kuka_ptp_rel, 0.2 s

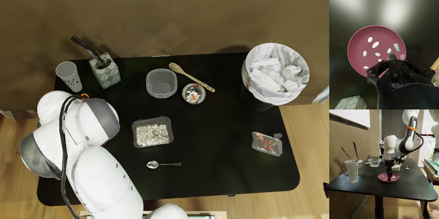R joints 35 43 2 -117 3 161 10, 458 350 16, -2 4 -100, -38 92 5, 8. Camera 33 -48 1137, 45 0 -89, 1 -100 0

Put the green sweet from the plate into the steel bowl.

PTP_REL {A1 0.24, A2 -0.27, A3 -0.13, A4 -0.02, A5 -0.04, A6 -0.32, A7 0.28}
GRIP(0.5)
